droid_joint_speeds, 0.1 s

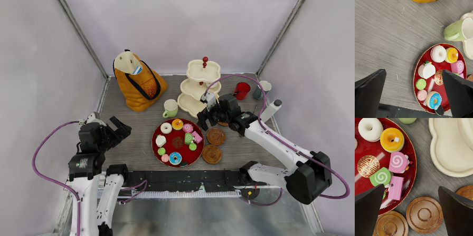R joints 29 68 49 -20 -15 -10, 272 -106 170, 52 59 -62, 73 -68 -3, 81. L joints 3 26 46 -56 2 -34, 175 289 217, 80 1 -60, 36 -81 47, 86. Camera -116 16 854, 50 2 -87, -1 -100 -2

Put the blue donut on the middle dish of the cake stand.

[0.67, 0.02, -0.03, -0.12, 0.67, 0.61, 0.05, 0.00, 0.00, 0.00, 0.00, 0.00, 0.00, 0.00]
